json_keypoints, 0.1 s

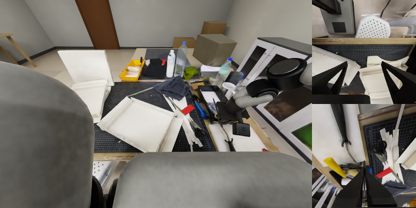R 320 -238 114, 6 -1 -100, 19 98 0, 4. L 226 408 155, 1 0 -100, 0 100 0, 89. Base. Camera 64 61 488, 70 0 -71, 0 -100 0
{"right": {"points": [312.3, -236.3, 234.0, 317.3, -250.0, 114.3, 321.8, -226.0, 114.2]}, "left": {"points": [224.5, 408.0, 274.7, 225.6, 462.3, 154.6, 225.9, 353.1, 154.9]}, "base": [0.0, 0.0, 0.000]}

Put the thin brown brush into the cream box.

{"right": {"points": [305.8, -214.0, 247.8, 316.8, -228.4, 128.8, 320.9, -208.8, 128.5]}, "left": {"points": [224.6, 408.0, 274.7, 225.7, 462.1, 154.5, 225.9, 353.0, 154.9]}, "base": [0.0, 0.0, -0.002]}
